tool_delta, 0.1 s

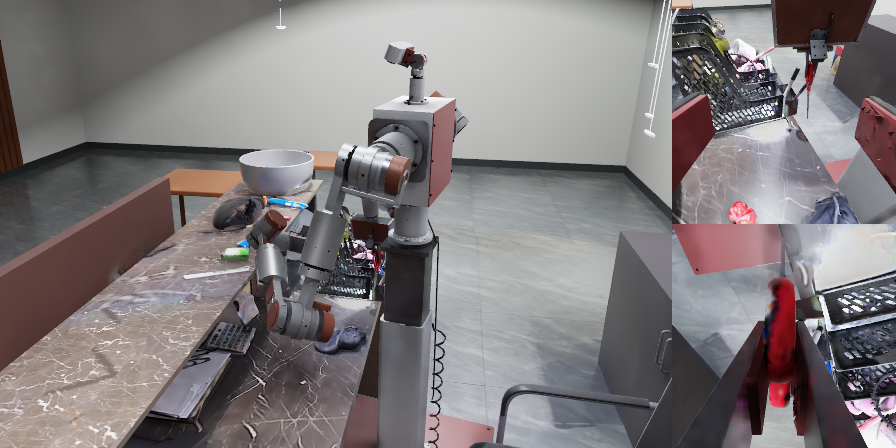R 148 833 1940, 15 98 15, -86 5 51, 9. L -60 703 1740, 53 35 77, 83 -1 -56, 70. Camera 1043, 0 34 94, 100 0 0

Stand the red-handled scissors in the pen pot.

R449514512486481484494 L503501500500500500501
